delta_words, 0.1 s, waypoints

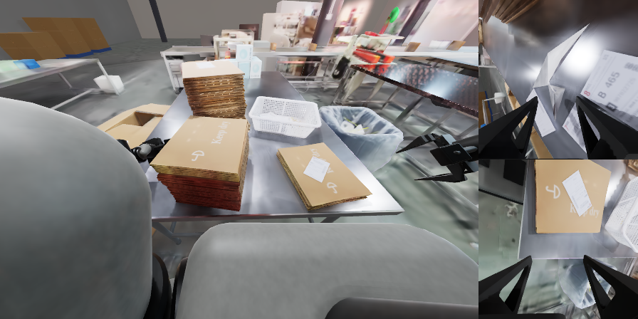R 532 310 277, -31 90 32, -23 -39 89, 88. L -366 455 485, 7 73 68, 35 62 -70, 64. Base. Camera 499, 0 72 69, 100 0 0

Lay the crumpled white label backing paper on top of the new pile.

R away 1 tipaway 0 open 2 L ccw 1 tipright 1 close 5 B500500500
